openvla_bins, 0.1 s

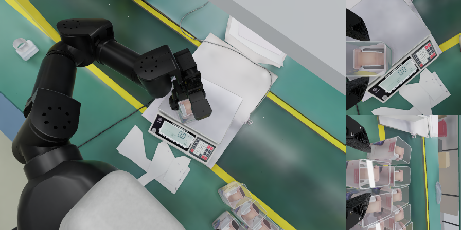R 190 440 786, 66 -44 61, 65 74 -17, 78. L 53 -35 821, 6 38 92, -94 34 -8, 68. Camera 1008, 0 -22 -98

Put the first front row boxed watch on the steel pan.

129 129 130 128 129 128 216 128 128 128 128 128 128 244
